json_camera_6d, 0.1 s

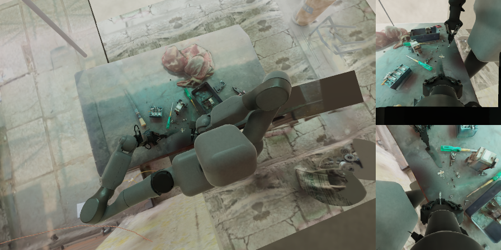R 75 49 1120, -4 18 98, 12 -98 18, 8. L -152 74 1141, 67 -13 73, 35 92 -16, 0. Camera 1145, -1 -17 -98
{"right": {"position": [0.075, 0.049, 1.120], "rotation": [-0.992, -0.122, -0.023, 0.116, -0.977, 0.180], "gripper": 0.008}, "left": {"position": [-0.152, 0.074, 1.141], "rotation": [0.652, -0.368, -0.663, 0.353, 0.921, -0.163], "gripper": 0.000}}

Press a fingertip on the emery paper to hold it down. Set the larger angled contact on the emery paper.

{"right": {"position": [0.071, 0.046, 1.114], "rotation": [-0.992, -0.122, -0.036, 0.114, -0.979, 0.171], "gripper": 0.000}, "left": {"position": [-0.152, 0.074, 1.141], "rotation": [0.652, -0.368, -0.663, 0.353, 0.921, -0.163], "gripper": 0.000}}
